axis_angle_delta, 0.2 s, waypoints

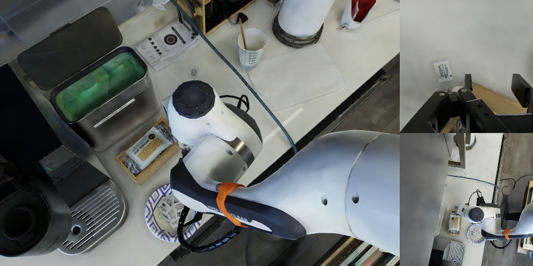R 549 94 83, 8 0 -100, -57 82 -5, 52. Camera 335 209 837, 30 -20 -93, -59 -80 -2

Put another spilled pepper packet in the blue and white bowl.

position: 4.2 -4.4 -2.0; rotation: 0.01 0.51 0.86 7.4; gripper: 5.2
